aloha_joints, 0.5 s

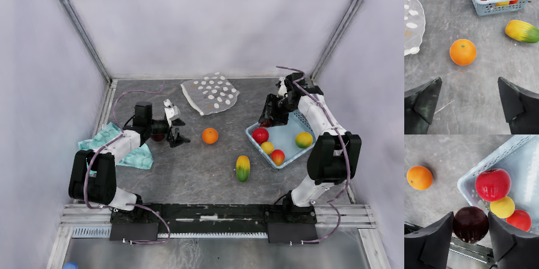R joints 2 97 81 -54 -21 15, 351 -232 164, 33 35 -88, -11 -91 -40, 49. L joints -11 84 45 -1 58 31, 311 112 153, 24 -91 -33, -96 -28 8, 88. Camera -165 16 950, 50 2 -87, 0 -100 -3
[-0.191, 1.473, 0.792, -0.010, 1.019, 0.537, 0.99, 0.027, 1.687, 1.420, -0.940, -0.359, 0.263, 0.55]

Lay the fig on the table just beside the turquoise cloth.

[-0.319, 1.441, 0.665, 0.440, 0.966, 0.260, 1.00, 0.173, 1.662, 1.347, -0.819, -0.585, 0.373, 0.48]
